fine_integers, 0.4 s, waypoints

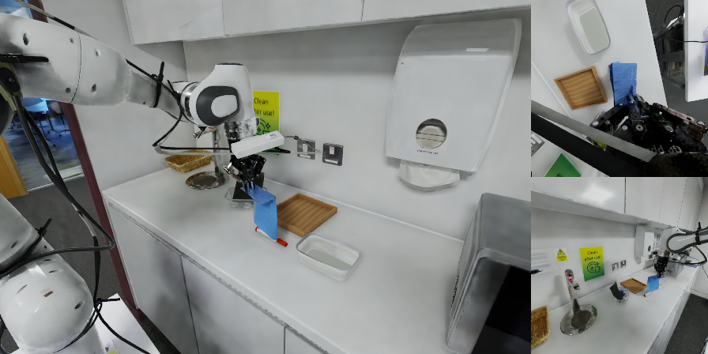R 504 -18 216, 10 -2 -99, -95 29 -10, 9. Camera 28 -549 569, 66 64 -41, 69 -72 -2
50420,-1784,21561,-18296,24610,-1143,891

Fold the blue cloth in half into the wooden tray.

56533,-1810,20342,-21514,21679,-1335,12
